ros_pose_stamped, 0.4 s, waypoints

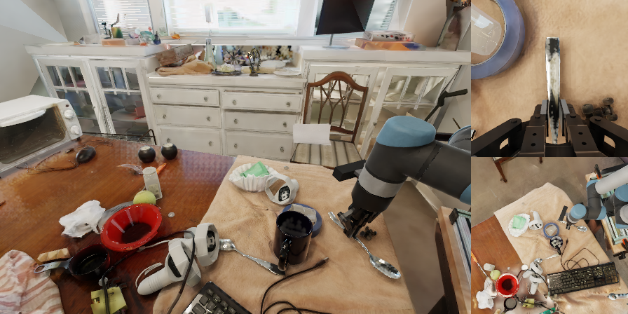R 345 38 45, 8 -6 -99, -60 -80 0, 11. Camera 383 529 502, 45 -72 -52, -85 -53 -1
pose: {position: {x: 0.3446, y: 0.0377, z: 0.0447}, orientation: {x: 0.947, y: -0.317, z: 0.049, w: 0.017}}
gripper: {position: 0.0115}

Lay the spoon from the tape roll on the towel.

pose: {position: {x: 0.3435, y: 0.0380, z: 0.0395}, orientation: {x: 0.947, y: -0.317, z: 0.050, w: 0.017}}
gripper: {position: 0.0336}
